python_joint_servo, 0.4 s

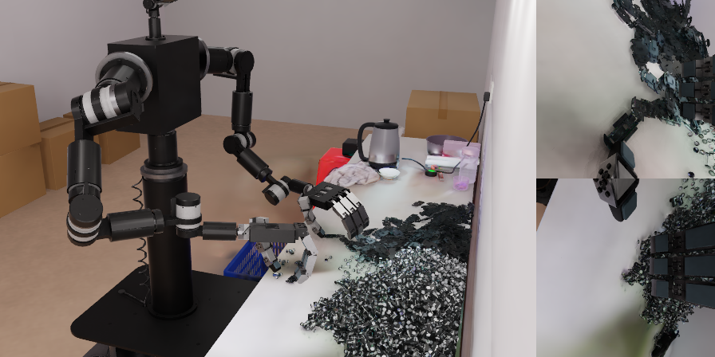R joints 104 -34 -124 -98 -42 24 78, 500 -328 116, 5 -13 -99, -96 28 -8, 48, tips -109 -62 133, -112 -116 134, -89 -137 135, -65 -155 128. L joints -86 -87 -99 60 -141 -43 -8, 524 136 31, 24 11 -96, 97 4 25, 99, tips -110 49 141, -147 159 133, -122 180 134, -97 199 125. Camera 932 -1682 907, -32 88 -34, 94 34 0
right.servo_j([1.824, -0.594, -2.156, -1.719, -0.732, 0.420, 1.354])
right.gripper.move(0.048)
right.move_thumb(-0.109, -0.062, 0.133)
right.move_index(-0.112, -0.116, 0.134)
right.move_middle(-0.089, -0.137, 0.135)
right.move_ring(-0.065, -0.155, 0.128)
left.servo_j([-1.505, -1.516, -1.724, 1.040, -2.467, -0.756, -0.138])
left.gripper.move(0.099)
left.move_thumb(-0.110, 0.049, 0.141)
left.move_index(-0.147, 0.159, 0.133)
left.move_middle(-0.122, 0.180, 0.134)
left.move_ring(-0.097, 0.199, 0.125)

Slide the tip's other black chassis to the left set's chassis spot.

right.servo_j([1.820, -0.602, -2.157, -1.718, -0.743, 0.425, 1.357])
right.move_ring(-0.066, -0.156, 0.128)
left.servo_j([-1.529, -1.495, -1.733, 1.023, -2.474, -0.801, -0.117])
left.gripper.move(0.098)
left.move_index(-0.147, 0.158, 0.133)
left.move_middle(-0.122, 0.179, 0.134)
